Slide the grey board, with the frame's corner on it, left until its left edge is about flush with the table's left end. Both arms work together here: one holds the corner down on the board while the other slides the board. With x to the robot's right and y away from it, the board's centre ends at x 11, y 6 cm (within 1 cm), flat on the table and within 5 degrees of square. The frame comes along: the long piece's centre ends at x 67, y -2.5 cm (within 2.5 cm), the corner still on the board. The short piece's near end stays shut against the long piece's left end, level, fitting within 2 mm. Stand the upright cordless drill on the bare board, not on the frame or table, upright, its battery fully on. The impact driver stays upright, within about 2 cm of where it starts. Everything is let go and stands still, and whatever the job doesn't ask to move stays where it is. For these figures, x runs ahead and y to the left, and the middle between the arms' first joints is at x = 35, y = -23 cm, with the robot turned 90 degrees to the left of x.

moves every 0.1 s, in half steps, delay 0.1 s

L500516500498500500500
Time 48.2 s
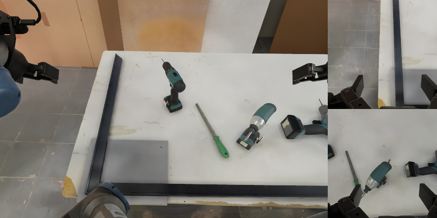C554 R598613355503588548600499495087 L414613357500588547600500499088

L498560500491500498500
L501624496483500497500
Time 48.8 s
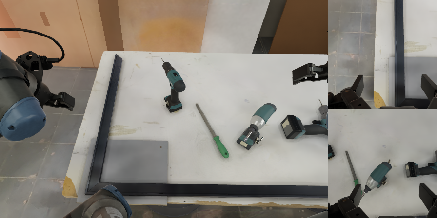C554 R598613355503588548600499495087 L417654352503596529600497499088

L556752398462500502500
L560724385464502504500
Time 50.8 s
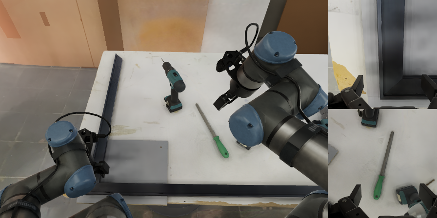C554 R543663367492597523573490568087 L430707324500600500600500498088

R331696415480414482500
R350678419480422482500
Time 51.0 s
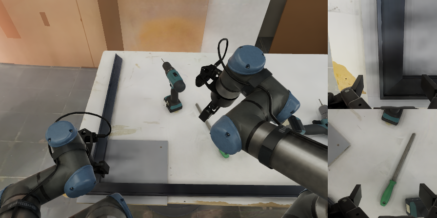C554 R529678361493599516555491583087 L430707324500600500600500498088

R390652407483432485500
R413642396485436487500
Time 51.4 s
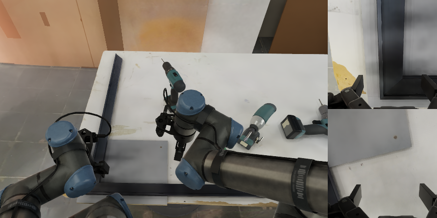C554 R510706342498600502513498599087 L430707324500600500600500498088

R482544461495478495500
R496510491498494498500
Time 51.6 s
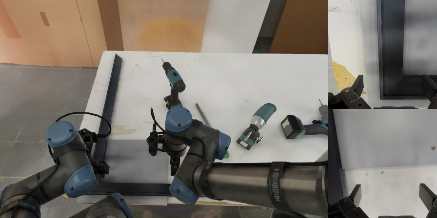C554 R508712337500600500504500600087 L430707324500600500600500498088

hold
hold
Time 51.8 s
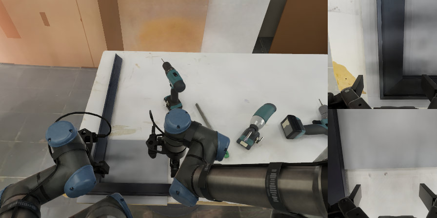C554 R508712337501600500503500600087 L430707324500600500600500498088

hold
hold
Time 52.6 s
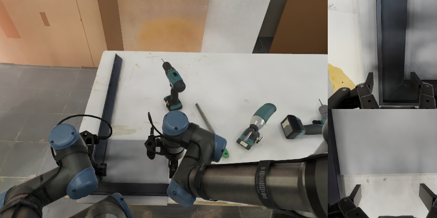C554 R507716337500600500503500600087 L431712324500600500600500498059

R496522499 L500514502
R496518499 L500510500
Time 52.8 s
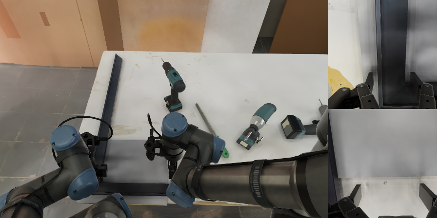C554 R506718338500600500503500600087 L431713324500600500600500498059

R493510497 L500504502500500500460
R494506499 L500502500500500500460
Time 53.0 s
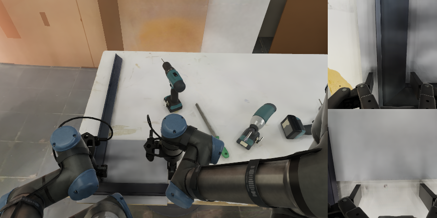C554 R506720337501600500503500600087 L431714324500600500600500498058

R492502500 L500500502500500500460
R492500502 L500500502500500500460
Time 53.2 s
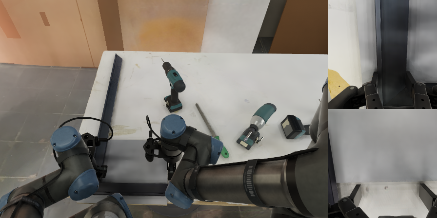C554 R505720337501600499503501600087 L431714324500600500600500498045

R492500500 L500498502500500500460
R494500499 L498496502500500500460
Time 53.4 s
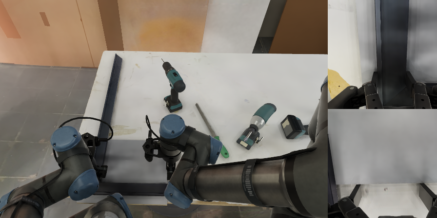C554 R504720338500600500503500600087 L431714324500600500600500498045

R492500500 L496496501
R490500500 L492498502
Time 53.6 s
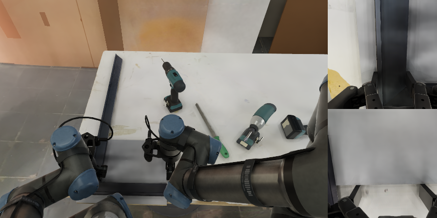C554 R504720337501600500503500600087 L431714324500600500600500498045

R484500499 L486500501
R481500498 L480500500
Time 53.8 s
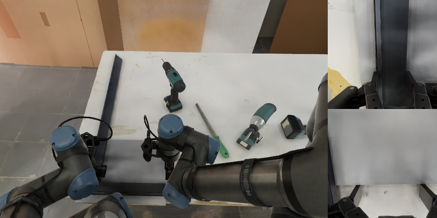C554 R503720337500600500503500600087 L430714324500600500600500498045

R473500499 L474500501
R471500500 L471500500
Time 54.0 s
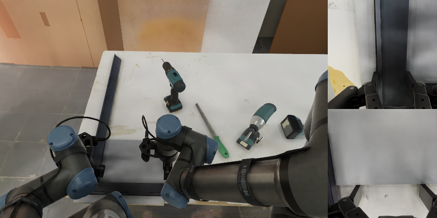C554 R501720337500600500503500600087 L427714324500600500600500498045

R469500500 L469500500
R471500498 L469500500
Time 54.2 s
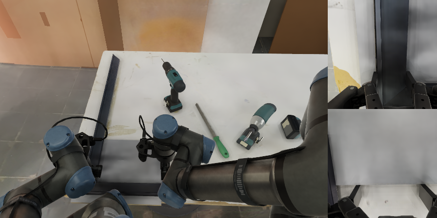C554 R498720338500600500503500600087 L425714324500600500600500498045

R469500498 L469500500
R469500498 L470500502
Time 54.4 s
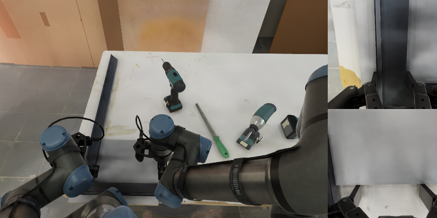C554 R495720337500600500503500600087 L422714324500600500600500498045

R469500500 L468500503
R469500500 L468500503
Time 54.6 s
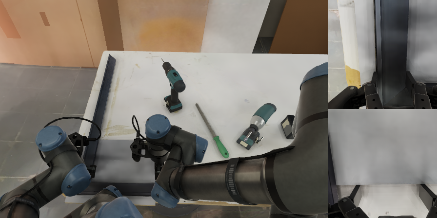C554 R493720337500600500503500600087 L420714324500600500600500498045

R473500499 L472500502
R477500499 L478500501
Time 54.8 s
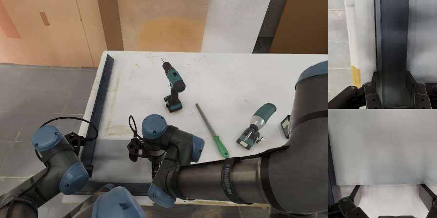C554 R490720338500600500503500600087 L417714324500600500600500498045

R485500499 L484500501
R487500499 L488498501
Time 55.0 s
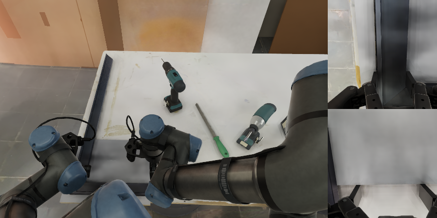C554 R489720337500600500503500600087 L415714324500600500600500498045

R494500499 L494498501
L496500501
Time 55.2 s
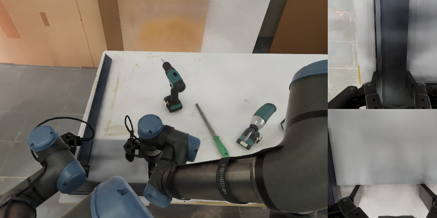C554 R488720337500600500503500600087 L415714324500600500600500498045

R502500500 L498500502500500500540
R504500499 L498500502500500500540
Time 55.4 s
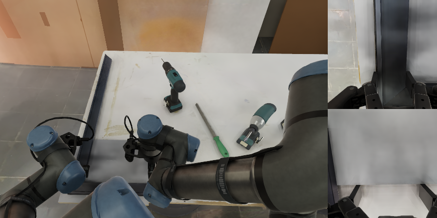C554 R488720337501600500503500600087 L415714324500600500600500498045

R506492499 L498498500500500500540
R508484500 L500500500500500500534
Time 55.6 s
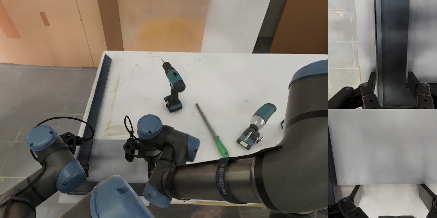C554 R488720337501600499503500600087 L415714324500600500600500498065

R508486500 L500500500500500500522
R506482501 L500494500500500500510
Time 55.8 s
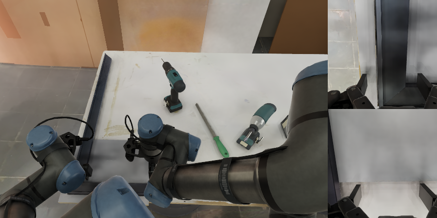C554 R489718337500600500503500600087 L415714324500600500600500498088

R506476499 L500488500
R506468499 L500478500
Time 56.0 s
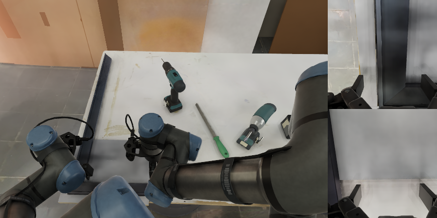C554 R489716337501600499503501600087 L415713324500600500600500498087

R506468499 L500472500
R504468501 L500468500
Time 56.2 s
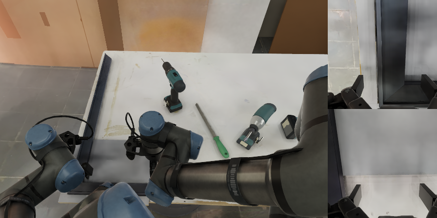C554 R490714337501600499503501600087 L415710324500600500600500498087

R504466501 L498468500
R502476502 L498480500
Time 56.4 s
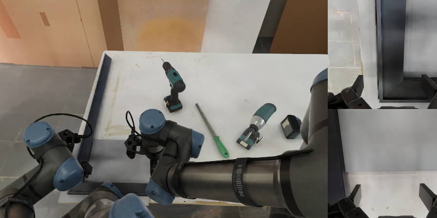C554 R490710337501600499503501600087 L415707324500600500600500498087

R502488500 L500490500
hold
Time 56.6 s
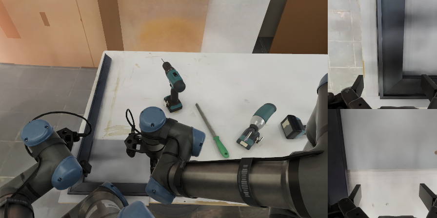C554 R491710337501600499503501600087 L415706324500600500600500498087

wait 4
L493488508
L479458527
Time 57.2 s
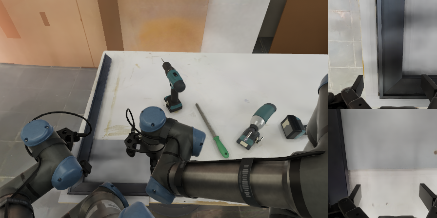C554 R490709337500600500503500600087 L415706324500600500600500498087

L458412552
L444370573
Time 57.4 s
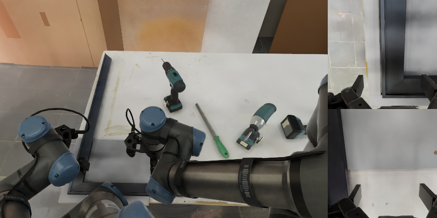C554 R490709337500600500503500600087 L411700328500600500600500498087

L439340580
L443322579
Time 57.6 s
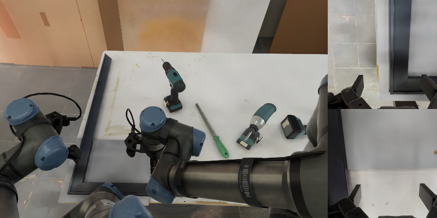C554 R490710337500600500503500600087 L406685336500600500600500498087

L453322569
L465334556
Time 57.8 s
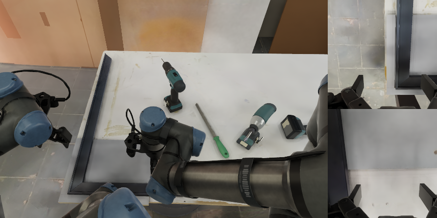C554 R491710337500600500503500600087 L401669343500600500600500498087

L476368542
L487414523
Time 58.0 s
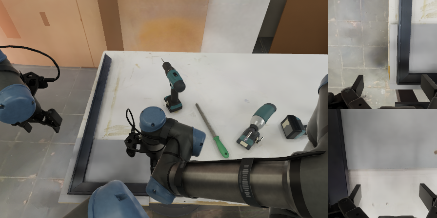C554 R491710337500600500503500600087 L399655347500600500600500498087

L494462509
L498492502
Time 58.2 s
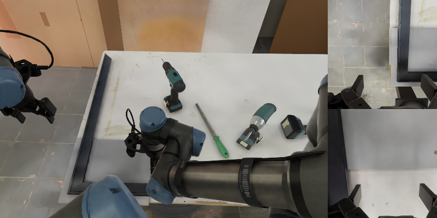C554 R491710337500600500503500600087 L398651348500600500600500498087

L500500500
hold
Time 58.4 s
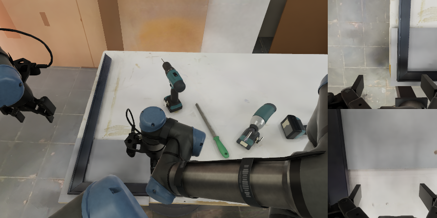C554 R491710337500600500503500600087 L398651348500600500600500498087

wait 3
R497492513500504500500
R491466543500514500500
R486428589500530502500
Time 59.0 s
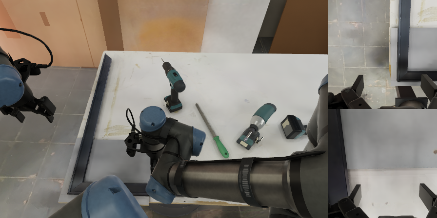C554 R490708339501600499506500600087 L398651348500600500600500498087

R490390629500544500500
R506362656500554500500
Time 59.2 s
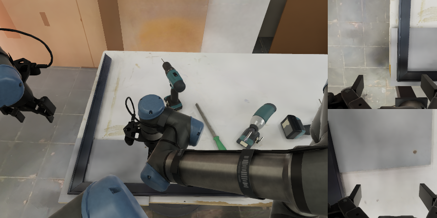C554 R489699350500600500519500598087 L398651348500600500600500498087

R526344664500558500500
R549340657500556500500
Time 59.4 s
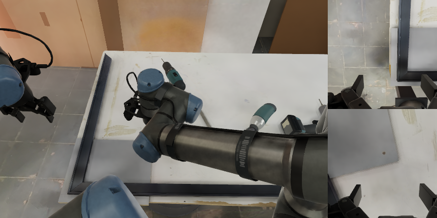C554 R491684365500600500536500593087 L398651348500600500600500498087

R561348634500552500500
R563374603500542500500
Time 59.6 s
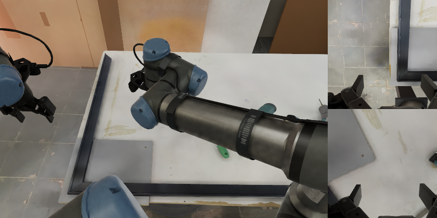C554 R496670378500600499551500586087 L398651348500600500600500498087

R546420562500528500500
R522464528500512500500
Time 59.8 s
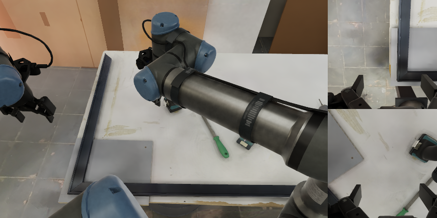C554 R501661385500600500560500580087 L398651348500600500600500498087

R504492507
hold
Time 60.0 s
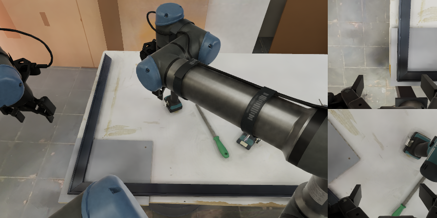C554 R502660386500600500561500579087 L398651348500600500600500498087

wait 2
R500500520500508500500
R507500570500530500500
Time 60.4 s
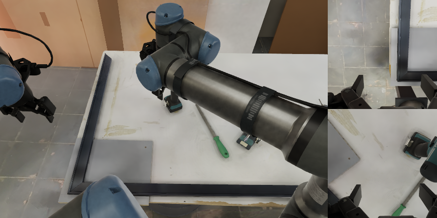C554 R502660386500600500562500579087 L398651348500600500600500498087

R521504628500556498500
R536512662500574498500
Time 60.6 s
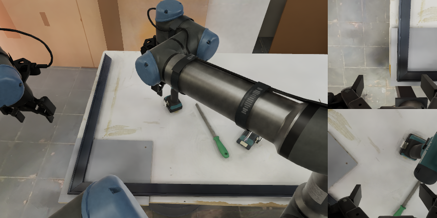C554 R503660397500600500573500568087 L398651348500600500600500498087

R546520658500572498500
R538518613500552500500
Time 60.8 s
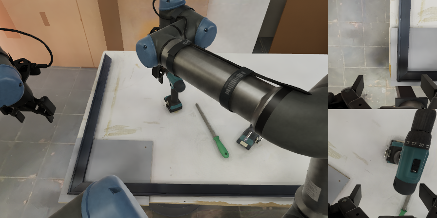C554 R507661412500600500587500549087 L398651348500600500600500498087

R522510555500524500500
R507504513
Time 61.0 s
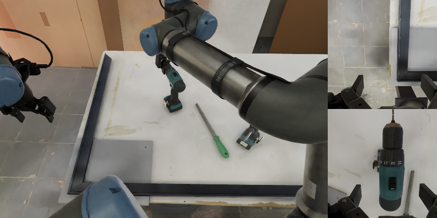C554 R509662419500600500592500539087 L398651348500600500600500498087

hold
hold
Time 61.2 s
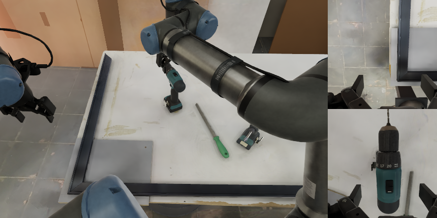C554 R509662419500600500592500539087 L398651348500600500600500498087

hold
R502510500
R502522500
R502532500
R502534500
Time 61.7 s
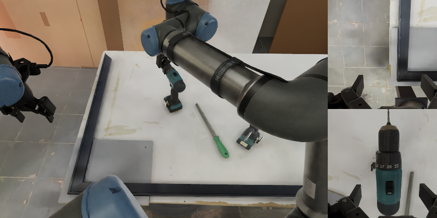C554 R509665419500600500592500539087 L398651348500600500600500498087

R502534500
R500534500
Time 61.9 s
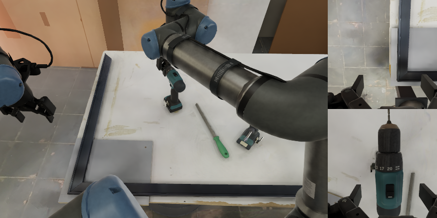C554 R509668419500600500592500539087 L398651348500600500600500498087

R500534500500502500491
R500532500500502500491
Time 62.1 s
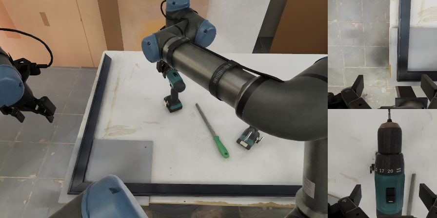C554 R509671419500600500592500539087 L398651348500600500600500498087

R502522498500502500492
R502520500500500500491
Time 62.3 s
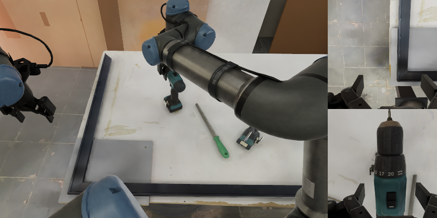C554 R509673419500600500592500539078 L398651348500600500600500498087

R502520500500500500491
R500520500500500500491
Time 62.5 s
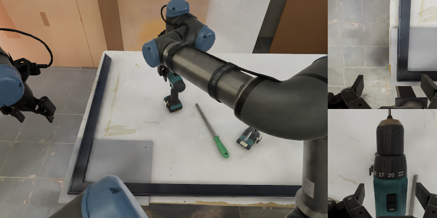C554 R509675419500600500592500539069 L398651348500600500600500498087

R500520498500500500493
R500518500500500500493
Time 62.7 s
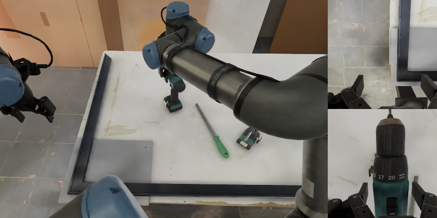C554 R510676419500600500592500539069 L398651348500600500600500498087

R500514500500500500492
R500508500
